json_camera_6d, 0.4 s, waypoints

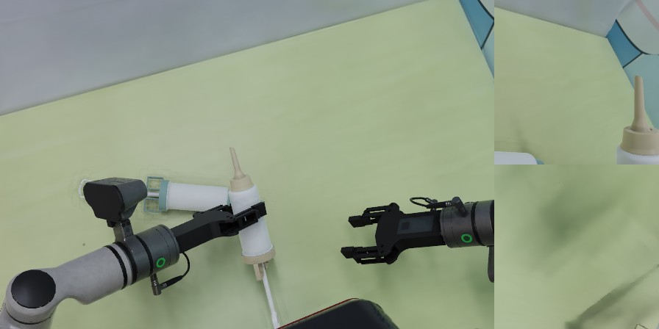R 159 106 901, -77 16 61, -30 76 -58, 48. L -2 66 892, 75 -29 60, 63 3 -78, 42. Camera 1007, 0 -28 -96
{"right": {"position": [0.159, 0.106, 0.901], "rotation": [0.560, 0.629, 0.538, -0.298, 0.760, -0.578], "gripper": 0.048}, "left": {"position": [-0.002, 0.066, 0.892], "rotation": [-0.206, -0.958, -0.200, 0.631, 0.026, -0.776], "gripper": 0.042}}

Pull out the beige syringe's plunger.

{"right": {"position": [0.159, 0.105, 0.901], "rotation": [0.560, 0.631, 0.537, -0.299, 0.758, -0.579], "gripper": 0.048}, "left": {"position": [-0.004, 0.101, 0.916], "rotation": [0.158, -0.987, -0.038, 0.779, 0.149, -0.610], "gripper": 0.000}}
